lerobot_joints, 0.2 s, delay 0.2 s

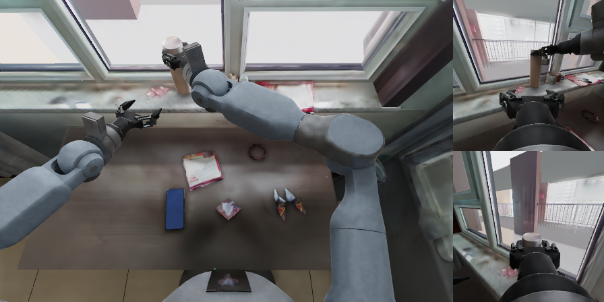R joints -146 -82 112 65 102 -7 27, 788 187 379, 84 49 -25, 50 -86 0, 65. L joints 138 11 -95 -110 -92 8 -11, 622 276 283, 87 -32 -38, -35 -94 0, 103. Camera 150 0 906, 43 1 -91, 0 -100 -1
{"right_j1.pos": -145.7, "right_j2.pos": -82.5, "right_j3.pos": 111.8, "right_j4.pos": 64.9, "right_j5.pos": 102.1, "right_j6.pos": -6.9, "right_j7.pos": 27.3, "right_grip.pos": 63, "left_j1.pos": 137.5, "left_j2.pos": 11.4, "left_j3.pos": -95.3, "left_j4.pos": -109.9, "left_j5.pos": -91.9, "left_j6.pos": 8.0, "left_j7.pos": -11.0, "left_grip.pos": 100}

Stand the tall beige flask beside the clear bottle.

{"right_j1.pos": -145.9, "right_j2.pos": -82.4, "right_j3.pos": 111.9, "right_j4.pos": 64.7, "right_j5.pos": 102.1, "right_j6.pos": -7.1, "right_j7.pos": 27.2, "right_grip.pos": 28, "left_j1.pos": 137.5, "left_j2.pos": 11.4, "left_j3.pos": -95.3, "left_j4.pos": -109.9, "left_j5.pos": -91.9, "left_j6.pos": 8.0, "left_j7.pos": -11.0, "left_grip.pos": 100}
